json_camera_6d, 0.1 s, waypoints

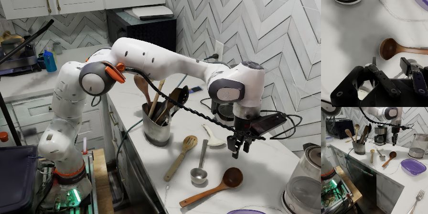R 298 169 984, 4 88 47, -83 29 -48, 50. Camera 835, -1 -83 -55
{"arm": {"position": [0.298, 0.169, 0.984], "rotation": [0.557, 0.371, -0.743, -0.830, 0.288, -0.478], "gripper": 0.050}}

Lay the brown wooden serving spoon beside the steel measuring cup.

{"arm": {"position": [0.266, 0.126, 0.959], "rotation": [0.560, 0.386, -0.733, -0.828, 0.276, -0.487], "gripper": 0.050}}
